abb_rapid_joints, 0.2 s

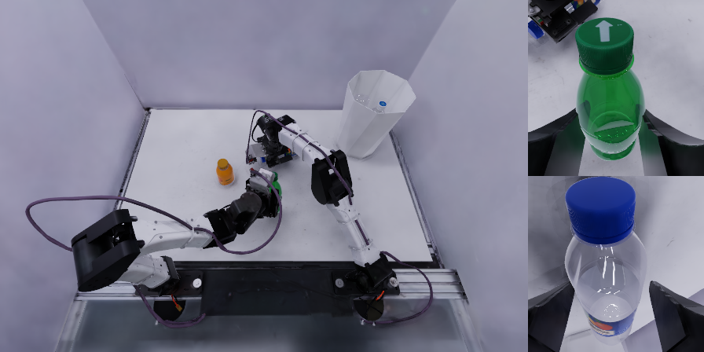R joints 32 151 137 -62 8 -81, 503 -62 30, 28 1 -96, 89 37 27, 79. L joints -62 82 36 26 -26 -21, 248 -16 140, 79 -52 -32, -49 -85 18, 50. Camera -111 10 854, 51 0 -86, 0 -100 0
T_ROB_R: MoveAbsJ [31.7,150.5,137.0,-62.5,8.1,-81.2], vmax, fine, tool0;
T_ROB_R: g_MoveTo 79.4;
T_ROB_L: MoveAbsJ [-61.9,82.3,35.5,25.6,-26.4,-21.3], vmax, fine, tool0;
T_ROB_L: g_MoveTo 50.2;

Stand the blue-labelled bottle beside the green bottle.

T_ROB_R: MoveAbsJ [31.8,150.2,136.7,-62.4,8.1,-81.3], vmax, fine, tool0;
T_ROB_R: g_MoveTo 75.6;
T_ROB_L: g_MoveTo 8.2;
